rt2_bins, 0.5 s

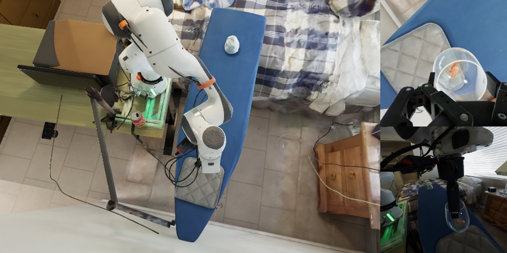R 343 -414 138, 2 -3 -100, 55 84 -2, 76. Camera 292 -563 1140, -4 27 -96, 99 15 0

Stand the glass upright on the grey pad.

0 132 47 108 128 127 129 150
